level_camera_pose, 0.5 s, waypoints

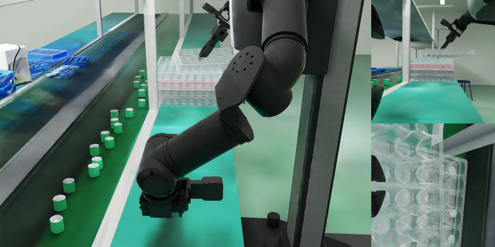R 65 389 1715, -59 80 -6, -9 0 100, 11. L -30 460 938, 9 0 100, 0 100 0, 65. Camera 582, 0 38 93, 100 0 0
R516597679441580494491500600011 L493615485509500600500600500065

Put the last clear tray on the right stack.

R504597694439579503504500600000 L493615485509500600500600500066
